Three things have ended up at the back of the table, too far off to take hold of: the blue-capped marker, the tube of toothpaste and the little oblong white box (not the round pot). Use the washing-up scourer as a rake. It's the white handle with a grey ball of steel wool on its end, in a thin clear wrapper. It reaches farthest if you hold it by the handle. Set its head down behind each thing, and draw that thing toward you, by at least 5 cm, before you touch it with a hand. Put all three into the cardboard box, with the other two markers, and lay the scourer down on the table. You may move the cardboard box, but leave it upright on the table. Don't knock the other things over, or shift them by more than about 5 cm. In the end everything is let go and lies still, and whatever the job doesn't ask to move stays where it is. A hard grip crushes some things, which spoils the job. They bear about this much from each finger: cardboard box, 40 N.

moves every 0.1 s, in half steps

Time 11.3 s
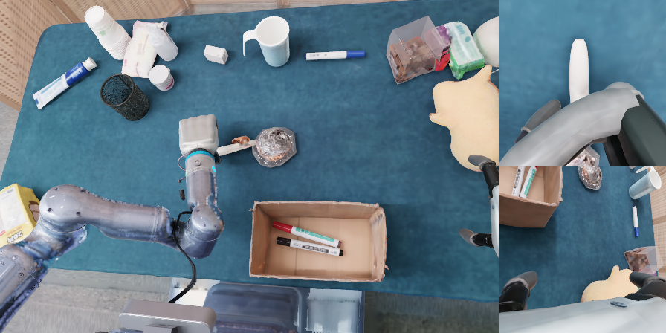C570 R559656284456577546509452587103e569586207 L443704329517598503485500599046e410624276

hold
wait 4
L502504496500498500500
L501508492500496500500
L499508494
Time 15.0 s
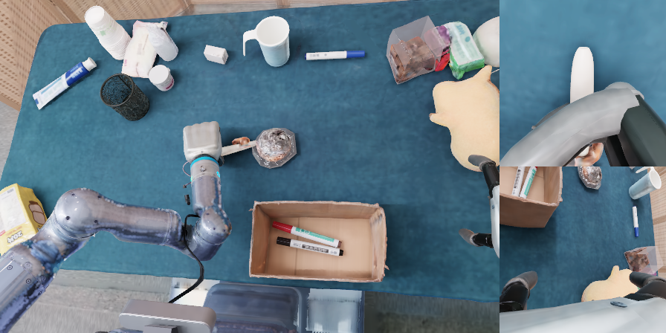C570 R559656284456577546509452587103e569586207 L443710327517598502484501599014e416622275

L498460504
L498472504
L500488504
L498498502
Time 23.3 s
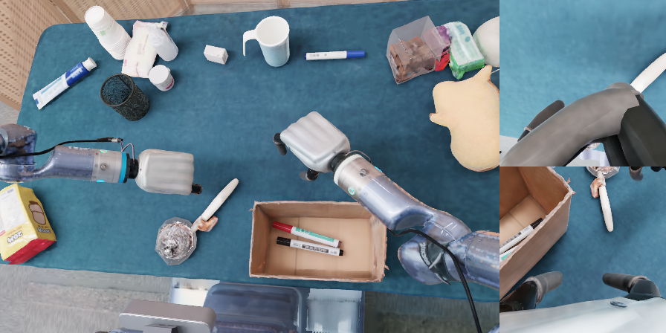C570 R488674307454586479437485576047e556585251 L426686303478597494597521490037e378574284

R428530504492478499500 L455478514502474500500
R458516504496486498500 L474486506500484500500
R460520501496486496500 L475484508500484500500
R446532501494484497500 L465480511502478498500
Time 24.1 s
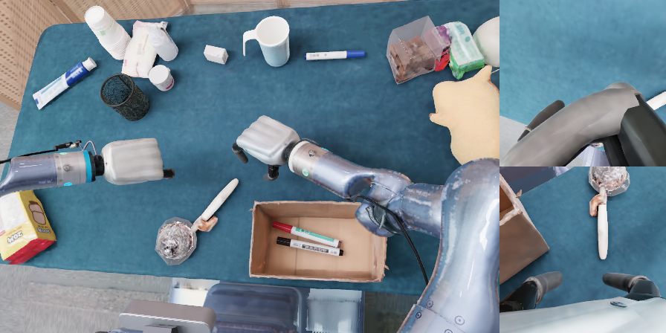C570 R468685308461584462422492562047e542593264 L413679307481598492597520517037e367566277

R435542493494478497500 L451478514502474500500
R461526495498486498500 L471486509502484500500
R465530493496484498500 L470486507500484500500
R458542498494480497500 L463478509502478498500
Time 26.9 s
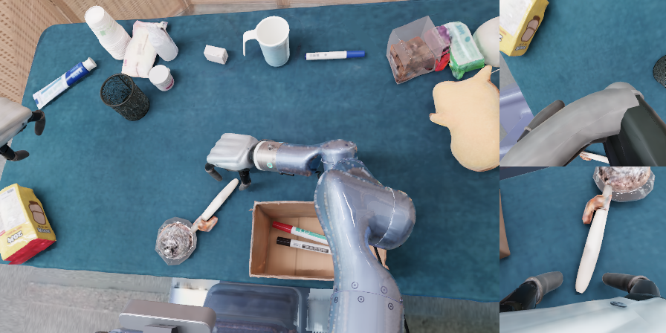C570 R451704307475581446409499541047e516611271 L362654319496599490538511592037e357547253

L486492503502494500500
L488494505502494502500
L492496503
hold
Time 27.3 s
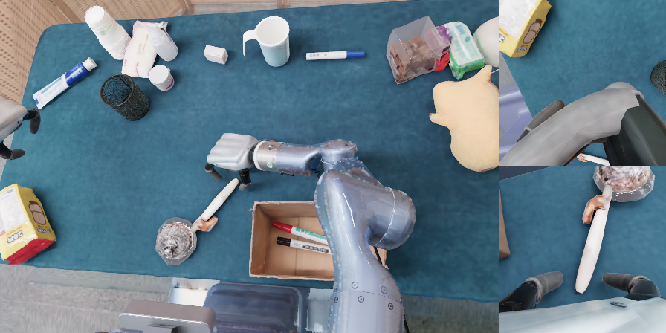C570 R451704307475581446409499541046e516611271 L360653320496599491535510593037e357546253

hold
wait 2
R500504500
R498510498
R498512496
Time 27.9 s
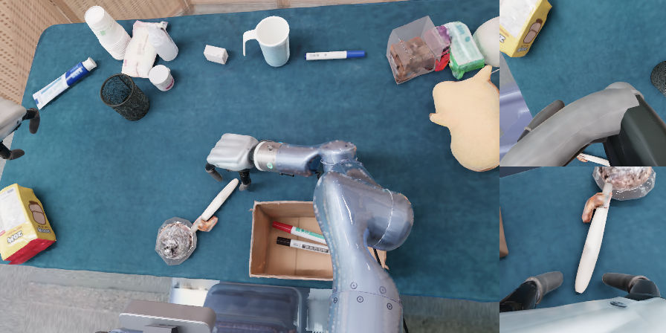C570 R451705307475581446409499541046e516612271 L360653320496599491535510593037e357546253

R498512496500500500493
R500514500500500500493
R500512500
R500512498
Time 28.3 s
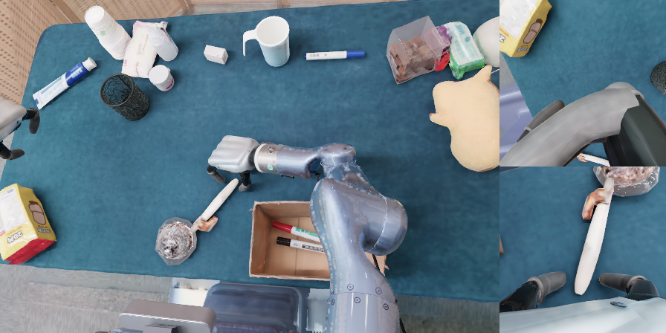C570 R451707307475581446409499541039e515615270 L360653320496599491535510593037e357546253

R500510498
R500510498
R500508498
R500506500
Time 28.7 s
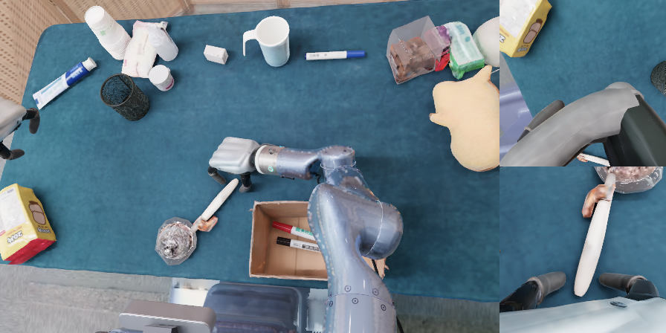C570 R451709306475581446409499541039e514618269 L360653320496599491535510593037e357546253

R500506500
R500506500
R500506498
R500508498
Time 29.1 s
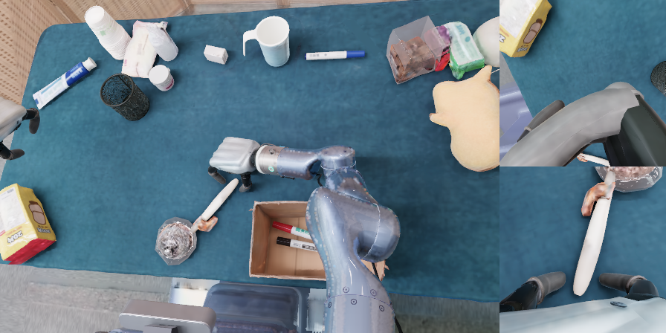C570 R451710307475581446409499541039e513619268 L360653320496599491535510593038e357546253

R500500500
hold
R500500502
hold
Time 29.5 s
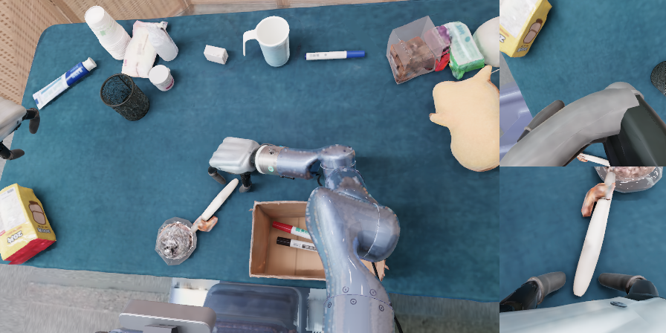C570 R451710307475581446409499541039e513619268 L360653320496599491535510593038e357546253

hold
hold
hold
R500502500500500502488
R502504498500500502488
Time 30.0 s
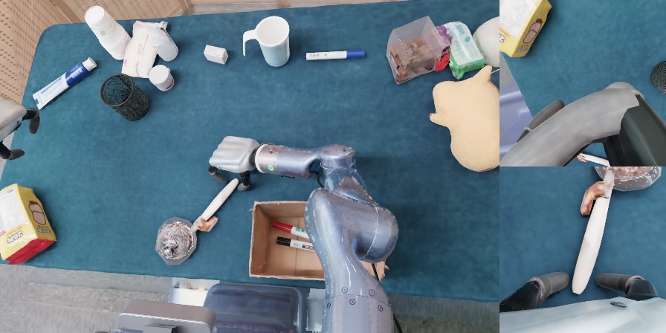C570 R451710307475581446409499541029e513620268 L360653320496599491535510593038e357546253

R502508496500500500487
R500508498500500500491
R500504500500500500484
R502504498500500500487
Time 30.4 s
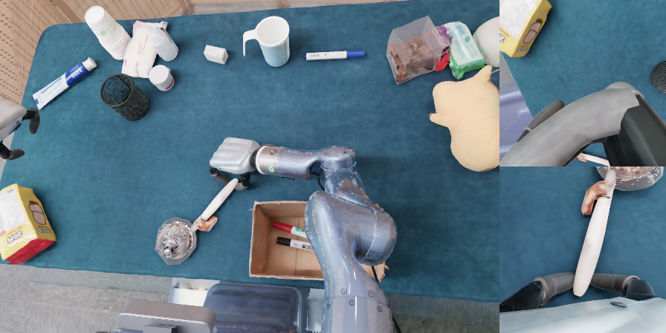C570 R451710307475581446409498541018e513621267 L360653320496599491535510593038e357546253

R502504498500500500488
R502504500500500500488
hold
R502490500505500494490
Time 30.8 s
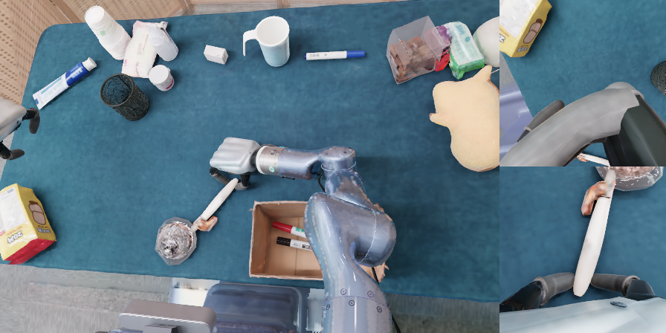C570 R451710307475581447408498540018e514619267 L360653320496599491535510593038e357546253

R502476500511500489490
R502450504517502485490
R501432512525504482490
R497418508526506480490
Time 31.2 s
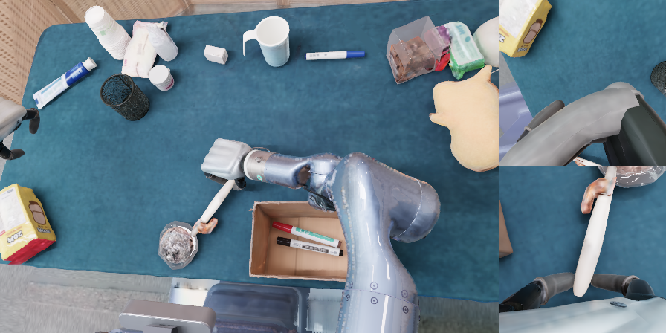C570 R451701305488592462408504538018e522603272 L360653320496599491535510593038e357546253

R499428514523510482490
R500448502509510491490
R491446489505508494490
R495452492507506491490
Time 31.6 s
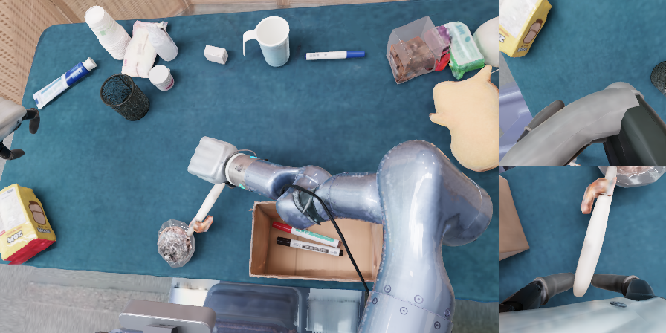C570 R450690304498596473408509539017e529593271 L360653320496599491535510593038e357546253

R494428499517508487490e420378523
R501450506513506489490
R497476512506506497490
R505500512
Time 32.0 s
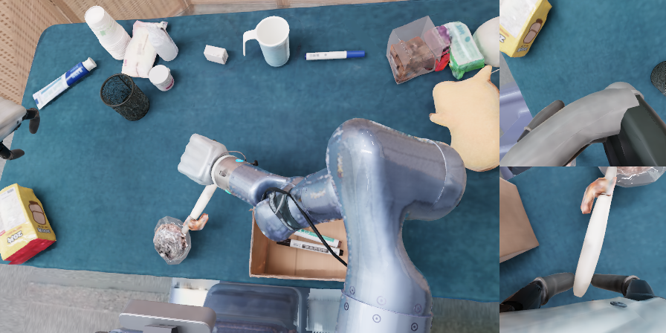C570 R450683304503598480410511542017e520580274 L360653320496599491535510593038e357546253

R501498506
R501498506
R501498506
R500498504
R500500504
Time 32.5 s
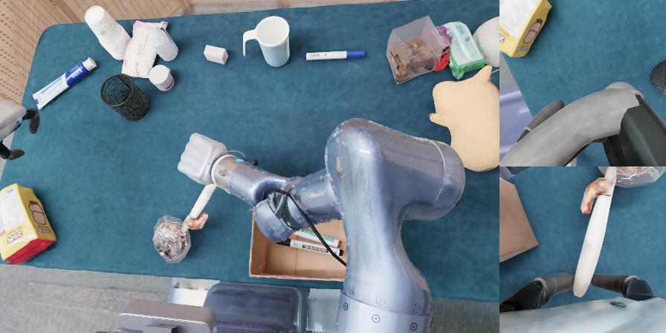C570 R449682304502598480410511543017e519580274 L360653320496599491535510593038e357546253

hold
hold
hold
hold
R521486510502504500490
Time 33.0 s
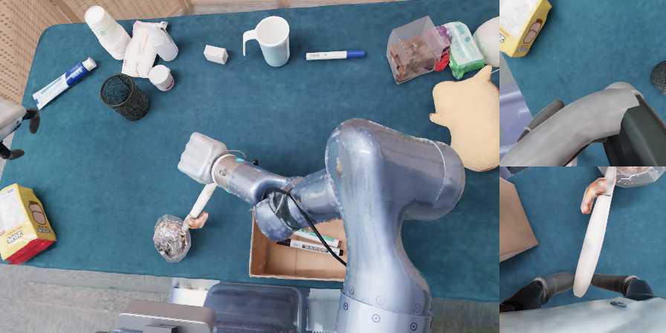C570 R450682304502598480411511543017e520579273 L360653320496599491535510593038e357546253

R544472520506508497490
R557466533510512497490
R559466533510514497490
R559468531510514495490
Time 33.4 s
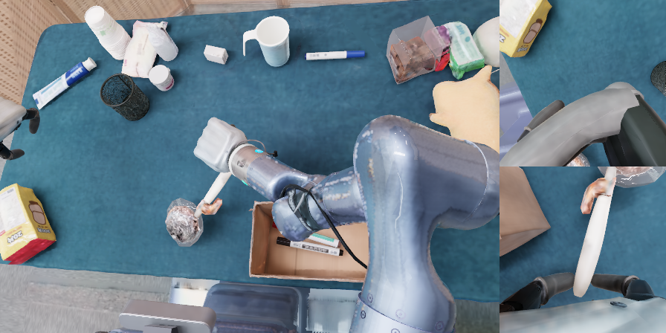C570 R461676310503599486415510551017e525573271 L360653320496599491535510593038e357546253

R557468533510512495490
R557470535512512495490
R561470535512514495490
R538482519506510497490
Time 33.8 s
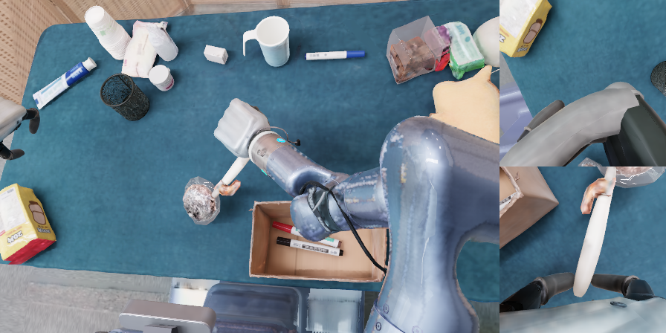C570 R472670316505600492420509559017e529568268 L360653320496599491535510593038e357546253

R536482523506508497490
R547478528508510497490
R561474537512514495490
R538484523508508497490
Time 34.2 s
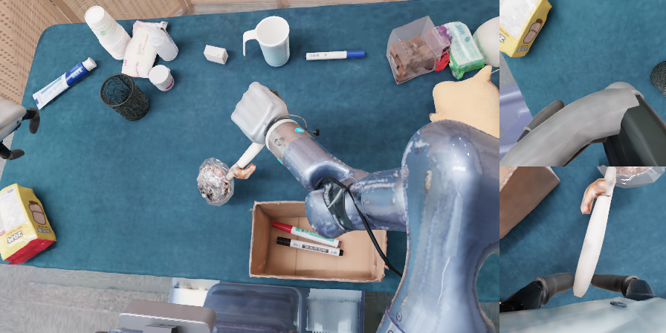C570 R481666322507600497424507565017e531565265 L360653320496599491535510593038e357546253

R536486523506510497490
R549482532510512495490
R562476543511516493490
R538484525508510497490
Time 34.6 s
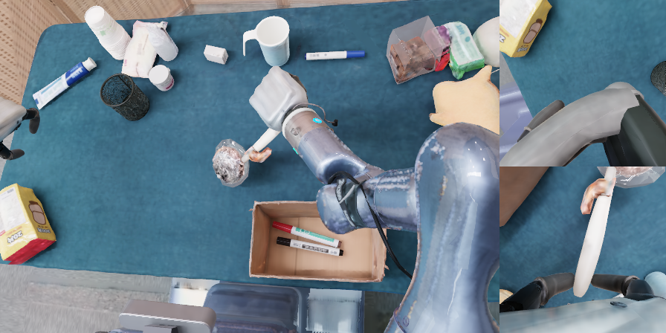C570 R490663328510599502430505571017e533564264 L360653320496599491535510593038e357546253

R536486527508508497490
R547486534510512495490
R560480545511516493490
R536488525508510495490
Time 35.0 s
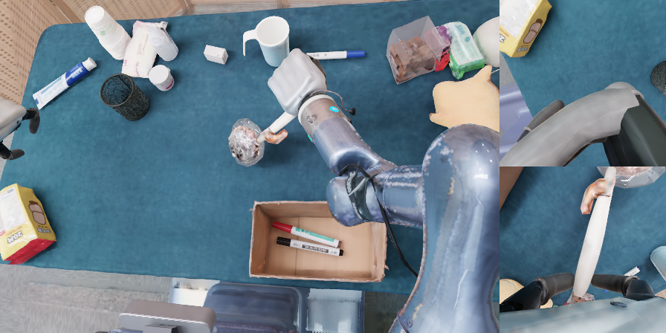C570 R499660334513599507436503577017e534564264 L360653320496599491535510593038e357546253

R534490527508508495490
R545490536510512495490
R560488547512516495490
R534494525506510497490
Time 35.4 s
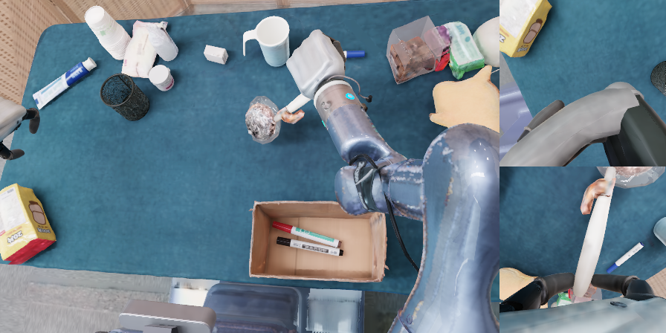C570 R508658341517598512443500582017e534565264 L360653320496599491535510593038e357546253

R534496527508510495490
R543494538509514493490
R554490550511516493490
R530494528508510497490
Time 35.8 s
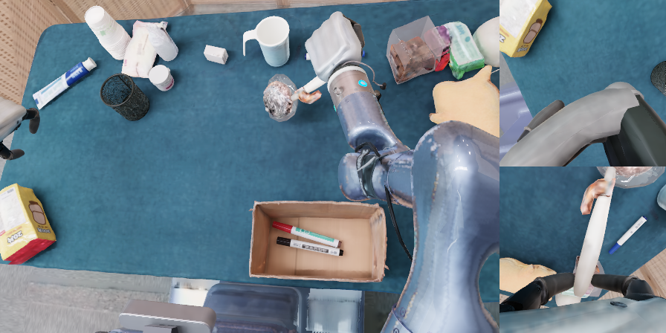C570 R517657349522596517450496587017e533568266 L360653320496599491535510593038e357546253

R530498528508510497490
R542502541510514495490
R555498552511518493490
R531500530506510496490
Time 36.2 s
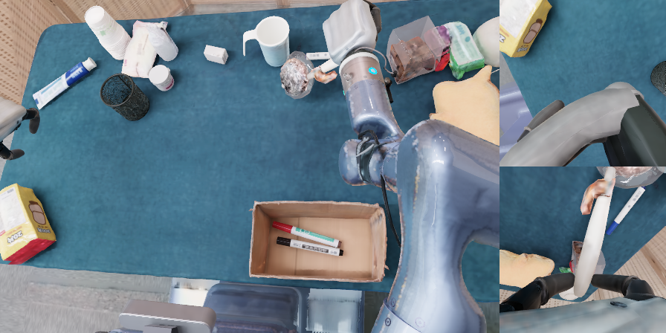C570 R525657357527594521459492591017e531573268 L360653320496599491535510593038e357546253

R527502530508510495490
R538504545510514495490
R547504552512516495490
R529506530506510496490
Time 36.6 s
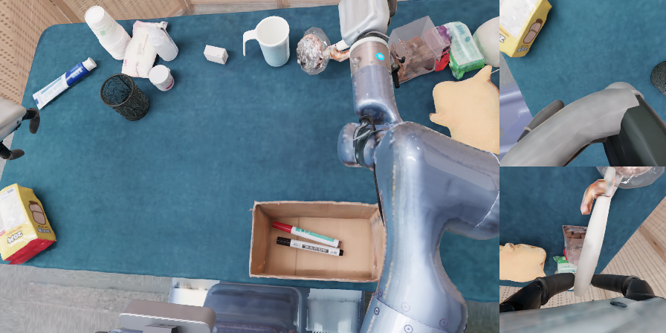C570 R533656366532591525467487593017e529579271 L360653320496599491535510593038e357546253

R522512528506510496490
R528510542508512495490
R528510542508512497490
R523514530506510497490
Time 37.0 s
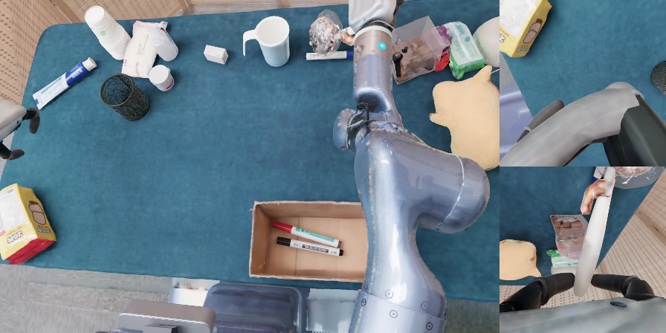C570 R538658373537589527474482595017e525587273 L360653320496599491535510593038e357546253

R513510517504506498490
R507510513502506500490
R509512515504508500490
R507512515504506502490
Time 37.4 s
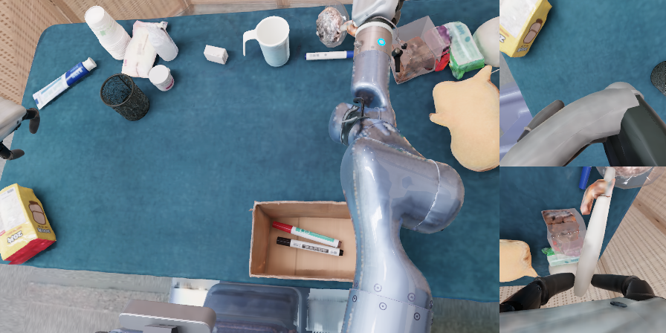C570 R541659377539588528478479595017e523593273 L360653320496599491535510593038e357546253

R503514510502504502490
R505508510502504500490
R503508510502504500490
R505510512502504500490
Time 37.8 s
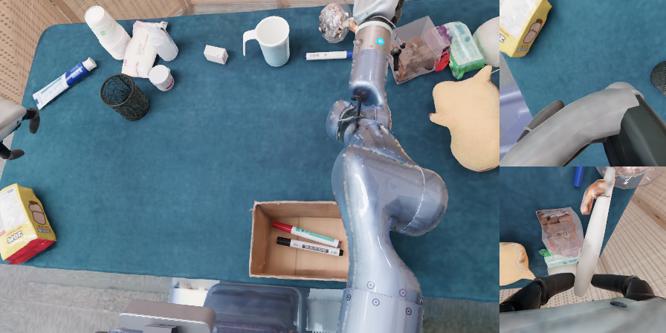C570 R542661379540587529481477595017e521598273 L360653320496599491535510593038e357546253

R503510510502504502490
R500508504
hold
hold
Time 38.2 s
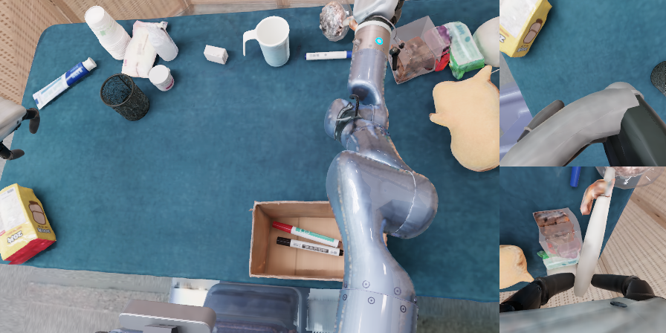C570 R542662380540587529482476596017e519603273 L360653320496599491535510593038e357546253

hold
R500522502500500502490
R500544502502500504490
R496558496
R496554494
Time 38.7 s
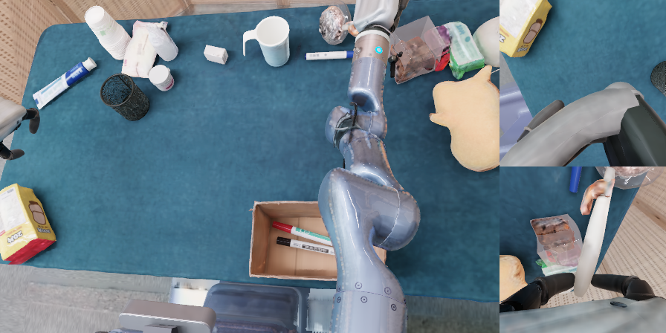C570 R542669381538587530484474595017e518611271 L360653320496599491535510593038e357546253

R497534486
R498524474
R501504468
R503494466
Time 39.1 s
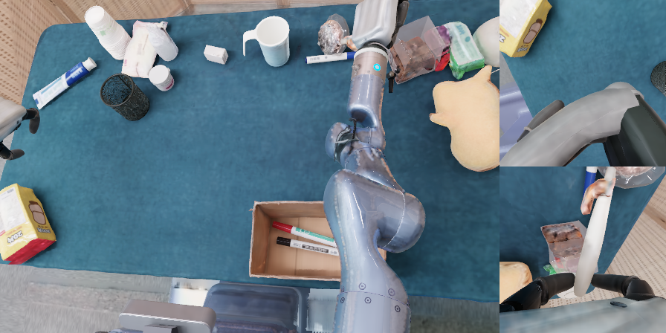C570 R542674375538588529483476595017e519610271 L360653320496599491535510593038e357546253

R502492456
R500492450
R502490448
R504490448
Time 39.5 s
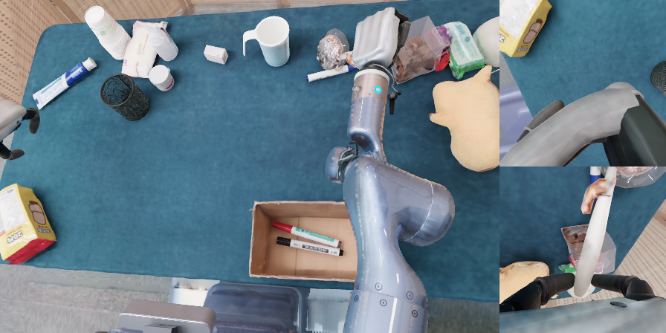C570 R541674364538588529483476595017e525603271 L360653320496599491535510593038e357546253

R503492446
R503494446
R501494446
R503494446
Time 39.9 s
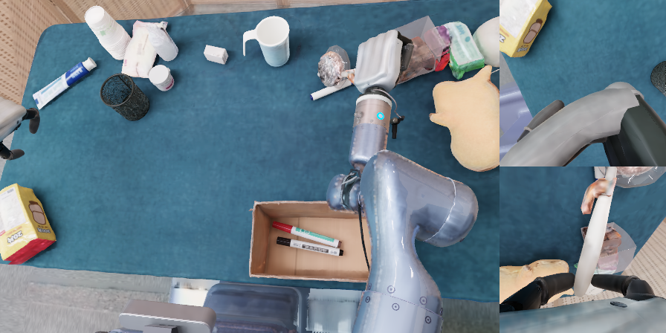C570 R541673352538588529483475595017e528599271 L360653320496599491535510593038e357546253

R501496446
R503496444
R502496448
R502494454
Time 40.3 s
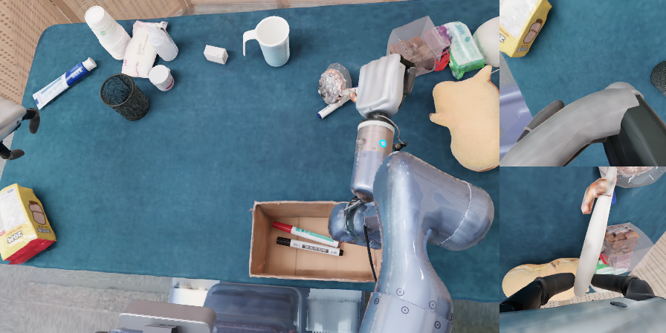C570 R541673341538588529483475595017e531598270 L360653320496599491535510593038e357546253

R502484472
R503474488
R502444504
R501422510
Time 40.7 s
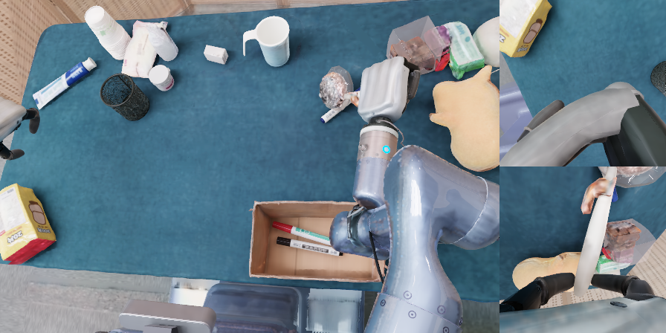C570 R541667338538588529483476596017e533593270 L360653320496599491535510593038e357546253

R501444510
R498480504
hold
Re510500495
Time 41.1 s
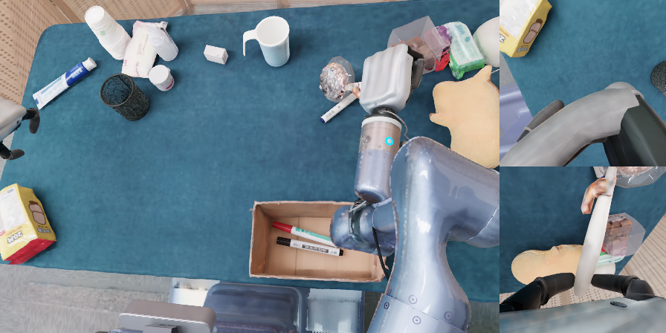C570 R541662339539587530483475595017e533588270 L360653320496599491535510593038e357546253

Re510500495
hold
hold
hold
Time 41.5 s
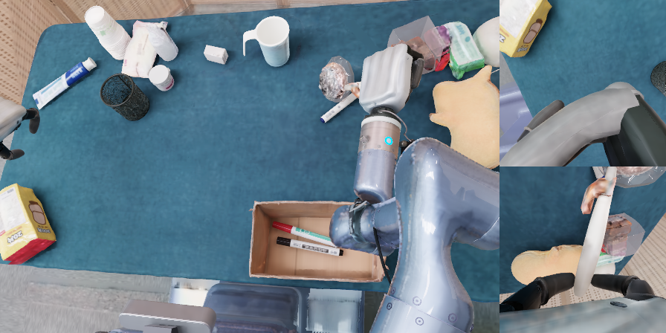C570 R541662339538587530483475595017e534588269 L360653320496599491535510593038e357546253

hold
R484502497499506508490
R467506495497514516490
R449508492496520522490
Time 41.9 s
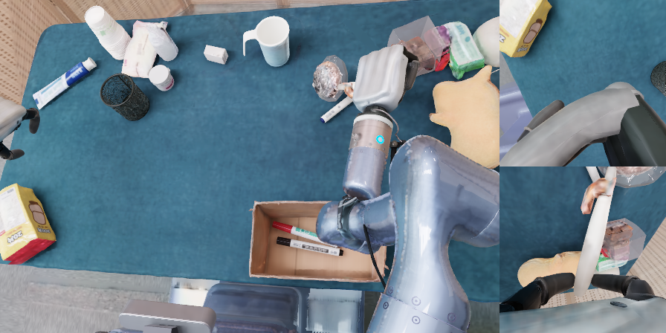C570 R537662338533591526491475597017e532588270 L360653320496599491535510593038e357546253

R439510489496524526490
R435512488496526528490
R435512486497526530490
R435512488497526530490
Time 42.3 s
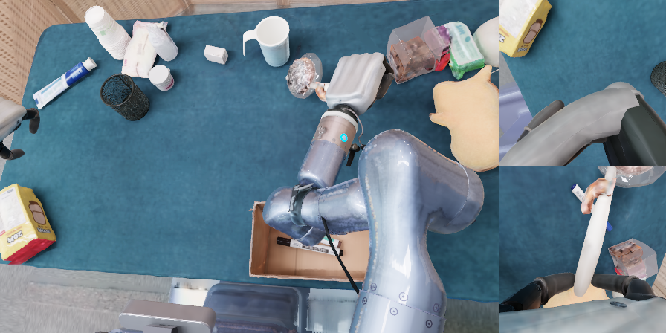C570 R524665336518597519514478597017e525590273 L360653320496599491535510593038e357546253

R435514488496526528490
R433516486494526529490
R431518486494526529490
R431518486496528528490
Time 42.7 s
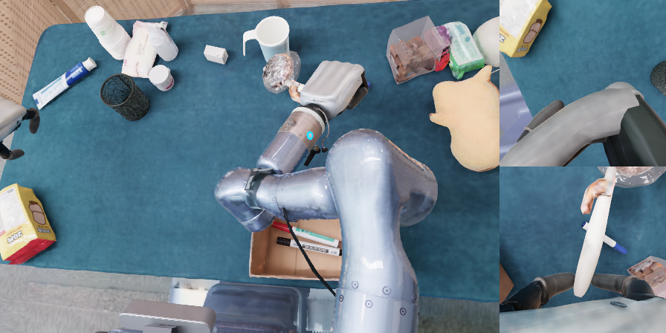C570 R510668334501599515536486592017e517593275 L360653320496599491535510593038e357546253

R431520486496528528490
R431522486496526528490
R431524486498526528490
R430526484498528528490
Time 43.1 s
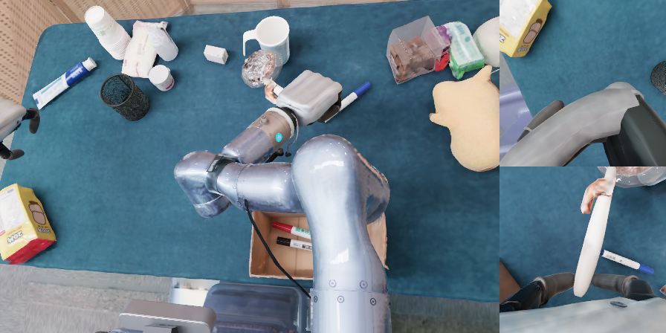C570 R497672331483597515555496584017e508597275 L360653320496599491535510593038e357546253

R428526484496528528490
R457516490497514516490
R457518490497514516490
R445526491498524524490
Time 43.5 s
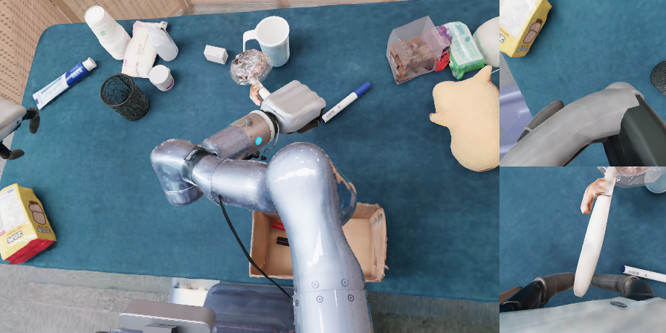C570 R487676330471594518567506574017e500601275 L360653320496599491535510593038e357546253

R431532488498526528490
R433534486498526526490
R437536487498528526490
R439538487498528528490
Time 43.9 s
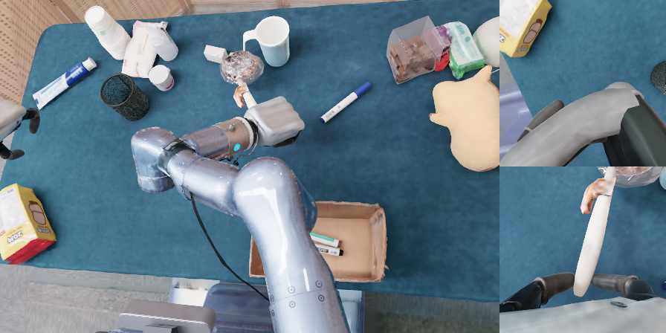C570 R474682328458587526578521559017e490605272 L360653320496599491535510593038e357546253

R445540489498526528490
R451542490498526526490
R463542491500526524490
R471540492500524522490
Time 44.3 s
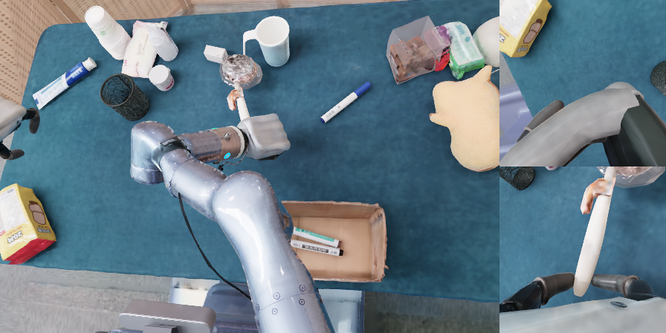C570 R466690327448578535583535543017e484608269 L360653320496599491535510593038e357546253

R483532493499518516490
R490526497501512512490
R496538496505506508490
R500548496506502503490
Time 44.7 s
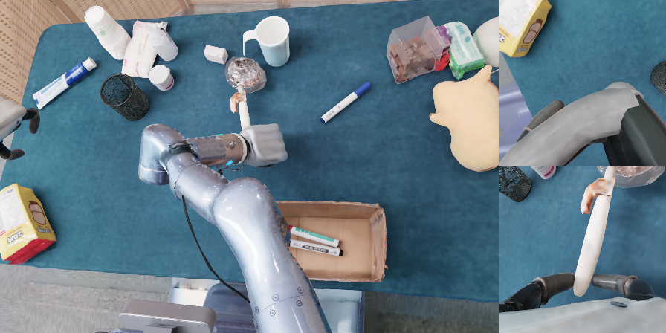C570 R464697326446573541583541538017e483612267 L360653320496599491535510593039e357546253

R502542496506500501490
R502532500508500501490
R502528500506498499490
R500526496504498500490
